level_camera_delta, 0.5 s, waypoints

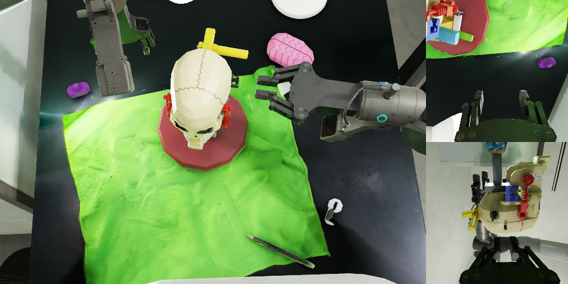R 73 665 297, -99 1 15, -15 4 -99, 14. L -141 723 390, 3 100 1, -99 3 -13, 54. Camera 891, 0 95 31, 100 0 0

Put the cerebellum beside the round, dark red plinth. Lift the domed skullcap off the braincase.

R497500499501500500499 L382622496500472505499
